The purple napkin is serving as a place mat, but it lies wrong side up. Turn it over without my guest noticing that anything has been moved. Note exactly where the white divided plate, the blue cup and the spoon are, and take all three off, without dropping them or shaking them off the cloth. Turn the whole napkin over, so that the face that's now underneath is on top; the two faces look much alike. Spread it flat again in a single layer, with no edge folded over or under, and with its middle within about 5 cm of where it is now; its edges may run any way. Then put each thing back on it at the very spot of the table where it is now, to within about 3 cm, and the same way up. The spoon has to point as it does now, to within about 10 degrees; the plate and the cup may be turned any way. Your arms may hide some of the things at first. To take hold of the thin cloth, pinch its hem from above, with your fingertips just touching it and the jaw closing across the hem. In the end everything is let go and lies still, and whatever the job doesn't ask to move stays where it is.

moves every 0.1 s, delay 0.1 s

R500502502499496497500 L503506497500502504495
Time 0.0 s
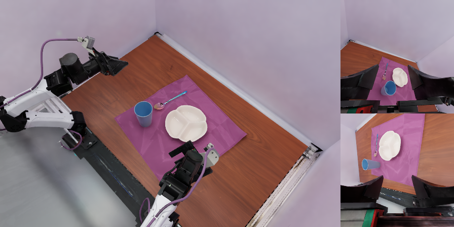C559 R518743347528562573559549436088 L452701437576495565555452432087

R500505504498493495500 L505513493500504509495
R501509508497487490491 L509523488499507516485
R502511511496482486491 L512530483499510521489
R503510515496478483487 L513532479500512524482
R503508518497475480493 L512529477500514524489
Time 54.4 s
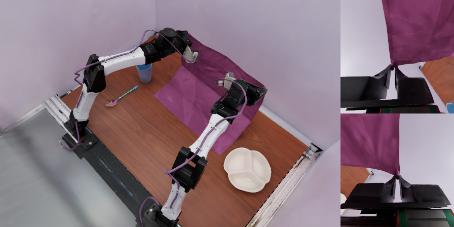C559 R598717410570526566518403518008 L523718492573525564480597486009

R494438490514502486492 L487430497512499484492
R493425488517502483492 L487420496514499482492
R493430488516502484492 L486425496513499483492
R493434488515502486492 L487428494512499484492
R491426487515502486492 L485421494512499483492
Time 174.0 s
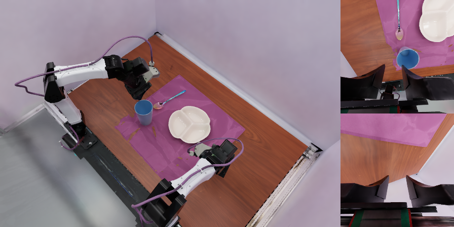C559 R563772351525588540545452576052 L464752431533590529552508415048

L476497532500487501500
L477496531500488500500
L477497531500488500500
L475497538500485500500
L478497532501488501500
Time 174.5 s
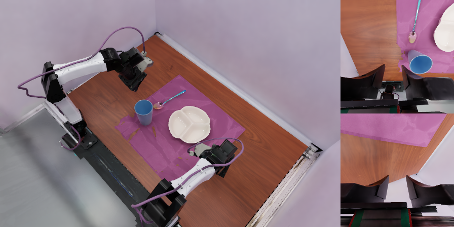C559 R563772351525588540545452576052 L457753444527590534567508426048

L482497529501490501500
L486497525501491501500
L486497527501491501500
L487497528501491500500
L491495525501493500500
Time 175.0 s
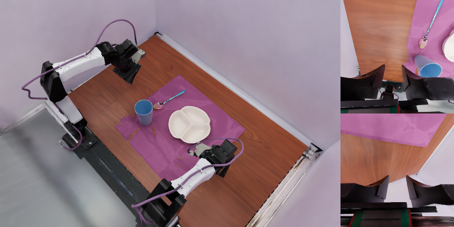C559 R563772351525588540545452576052 L449754454521590538577508437048

L496494517501496500500
L498493515502497499500
L497494514501497500500
L495494515501496500500
L495494516501496500500
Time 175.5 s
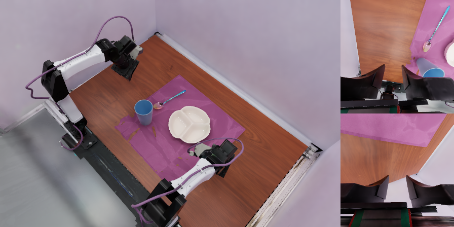C559 R563772351525588540545452576052 L447754458518590539581508442048

L495495515501496500500
L495495514501496500500
L497494512
L498494510
L499494507
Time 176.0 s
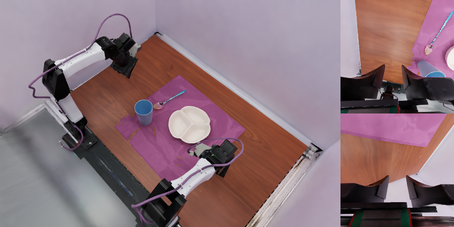C559 R563772351525588540545452576052 L446754462517590539583508445048

L499495507
L499495507
L499495507
L498495505
L498497503
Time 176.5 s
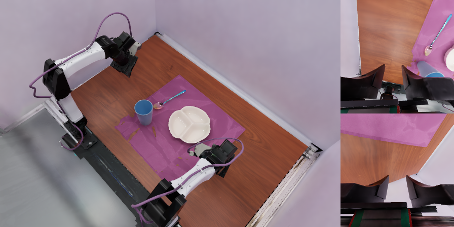C559 R563772351525588540545452576052 L446753463517590540584508446048

L498499500
L498500499
L498501499
hold
hold
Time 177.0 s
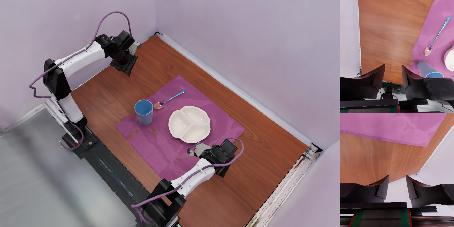C559 R563772351525588540545452576052 L446752463517590540584508446048

hold
hold
hold
hold
hold
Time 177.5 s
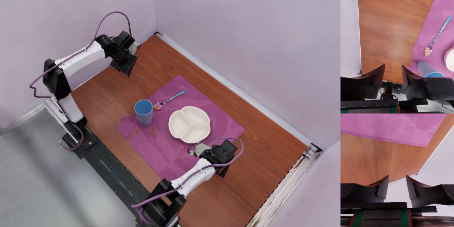C559 R563772351525588540545452576052 L446752463517590540584508446048

hold
hold
hold
hold
hold
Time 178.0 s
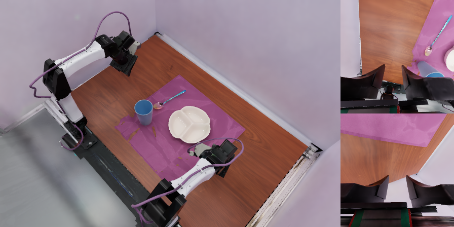C559 R563772351525588540545452576052 L446752463517590541584509446048

hold
hold
hold
hold
hold
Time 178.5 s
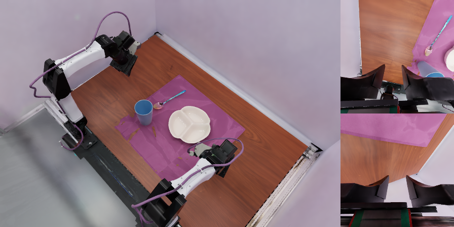C559 R563772351525588540545452576052 L446752463517590541584509446048

done
